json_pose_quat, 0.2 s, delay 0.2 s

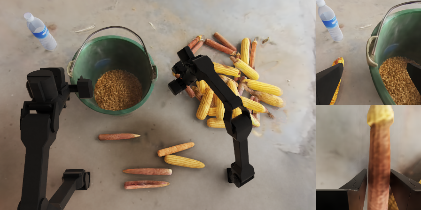R 432 -118 43, 7 5 -100, 57 -82 -1, 24. L 355 341 285, 77 1 -64, 1 -100 0, 86. Camera 90 103 954, 25 -10 -96, -2 -100 10
{"right": {"position": [0.432, -0.118, 0.043], "rotation": [0.015, -0.954, -0.297, -0.040], "gripper": 0.024}, "left": {"position": [0.355, 0.341, 0.285], "rotation": [0.004, -0.906, -0.006, -0.423], "gripper": 0.086}}

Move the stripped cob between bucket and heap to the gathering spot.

{"right": {"position": [0.371, -0.113, 0.099], "rotation": [0.023, -0.934, -0.353, -0.057], "gripper": 0.000}, "left": {"rotation": [0.003, -0.906, -0.005, -0.423]}}
